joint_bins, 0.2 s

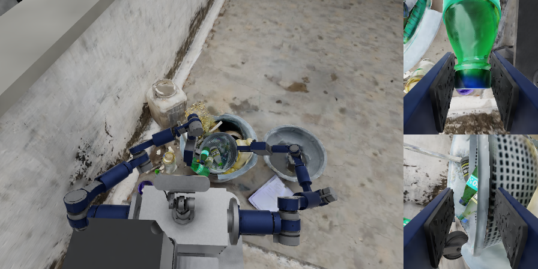R joints -66 43 64 -69 116 72 -21, 491 -282 342, 22 86 -46, 23 -50 -84, 33. L joints -149 -119 151 -57 -54 113 22, 356 9 423, -22 6 -97, -97 12 23, 28. Camera -182 -49 1554, 53 0 -85, 3 -100 2

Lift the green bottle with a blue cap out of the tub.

128 128 128 128 128 128 128 99 128 128 128 128 128 128 128 50
